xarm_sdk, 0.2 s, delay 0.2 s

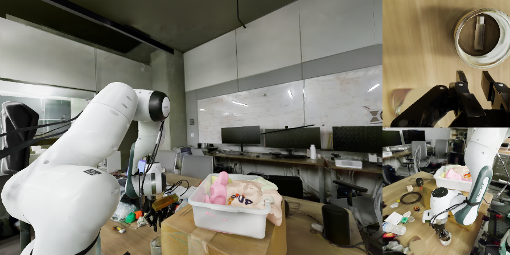R 467 259 93, 3 0 -100, -98 18 -3, 24. Camera -99 -391 602, 81 58 1, 58 -81 -5
arm.set_servo_cartesian([466.6, 259.2, 93.1, -178.3, 0.6, -100.3])
arm.set_gripper_position(245)

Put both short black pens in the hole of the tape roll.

arm.set_servo_cartesian([493.1, 306.7, 86.8, -180.0, 0.0, -102.5])
arm.set_gripper_position(249)
